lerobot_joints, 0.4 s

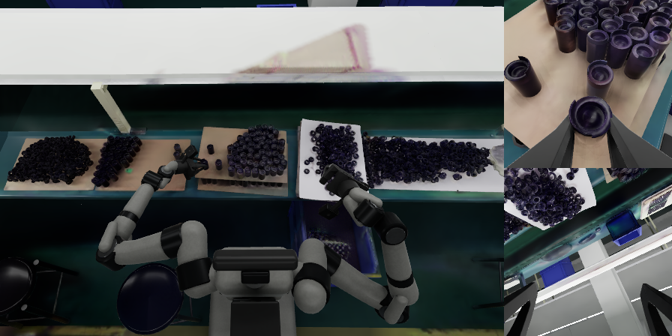R joints 42 70 126 -141 28 -38 -90, 275 -266 422, 79 -3 -61, 34 85 40, 89. L joints -7 72 -11 -115 44 14 -45, 487 207 127, 39 -76 -52, -88 -48 3, 26. Camera -117 17 1197, 48 -2 -88, -2 -100 1
{"right_j1.pos": 42.4, "right_j2.pos": 69.5, "right_j3.pos": 125.9, "right_j4.pos": -140.7, "right_j5.pos": 28.2, "right_j6.pos": -38.4, "right_j7.pos": -89.7, "right_grip.pos": 99, "left_j1.pos": -6.6, "left_j2.pos": 72.1, "left_j3.pos": -10.9, "left_j4.pos": -115.2, "left_j5.pos": 43.8, "left_j6.pos": 13.8, "left_j7.pos": -45.1, "left_grip.pos": 29}

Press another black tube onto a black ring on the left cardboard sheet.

{"right_j1.pos": 42.2, "right_j2.pos": 70.0, "right_j3.pos": 126.0, "right_j4.pos": -140.6, "right_j5.pos": 28.5, "right_j6.pos": -38.1, "right_j7.pos": -90.0, "right_grip.pos": 99, "left_j1.pos": -11.4, "left_j2.pos": 70.0, "left_j3.pos": -13.9, "left_j4.pos": -126.4, "left_j5.pos": 44.6, "left_j6.pos": 24.8, "left_j7.pos": -34.9, "left_grip.pos": 0}
